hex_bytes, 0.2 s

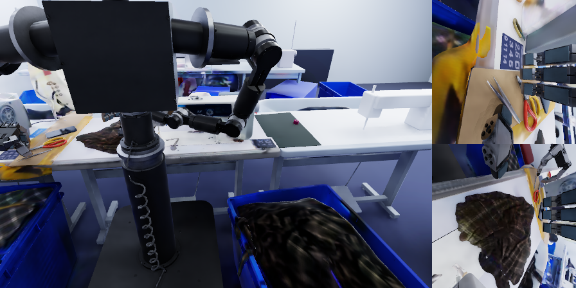R -469 494 1030, -24 97 -2, 47 10 -88, 114, tips -112 -43 143, -160 -172 130, -135 -194 129, -108 -211 121. L -915 590 970, 0 97 23, -74 -16 66, 48, tips -111 63 133, -113 118 134, -88 136 133, -66 157 126. Camera 621, 0 49 87, 100 0 0

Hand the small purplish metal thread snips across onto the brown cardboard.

80080080080080080000C8008008008008008008008008008008008007C782C6C880080080095F800800800800800800800800800800800800
